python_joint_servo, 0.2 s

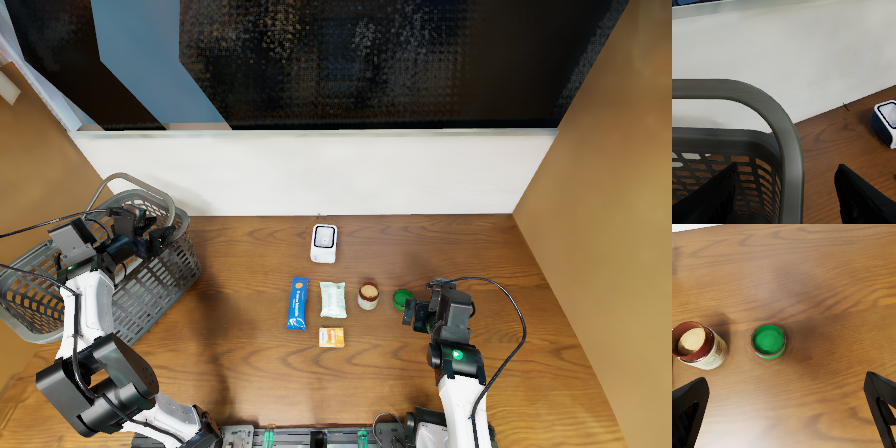R joints -11 48 38 -32 -2 0, 269 -296 204, 74 -12 -67, -16 -99 0, 97. L joints 35 97 85 -20 57 32, 440 397 332, 87 -40 -29, -44 -89 -8, 59. Camera -49 -47 916, 64 -1 -77, -2 -100 0
right.servo_j([-0.198, 0.834, 0.669, -0.567, -0.030, 0.005])
right.gripper.move(0.097)
left.servo_j([0.613, 1.690, 1.479, -0.348, 0.991, 0.560])
left.gripper.move(0.059)

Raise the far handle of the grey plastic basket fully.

left.servo_j([0.491, 1.494, 1.285, -0.199, 0.606, 0.611])
left.gripper.move(0.060)
